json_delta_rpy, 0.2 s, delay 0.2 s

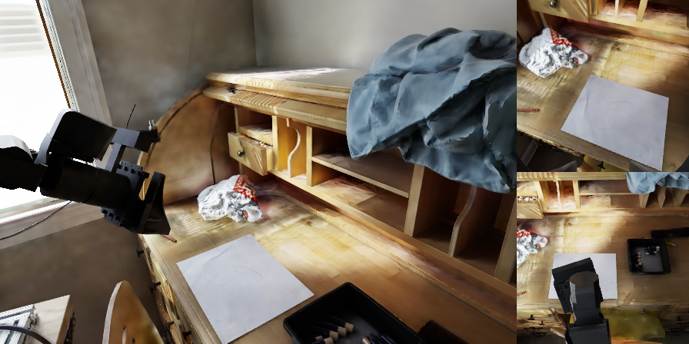R 382 58 213, 76 26 -60, 32 -95 0, 59. Camera 292 -462 512, 48 78 -39, 83 -55 -7

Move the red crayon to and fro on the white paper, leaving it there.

{"arm": {"position": {"x": 9.7, "y": 24.4, "z": -22.6}, "rotation": {"roll": 0.9, "pitch": -0.8, "yaw": 11.6}, "grip": 0.63}}
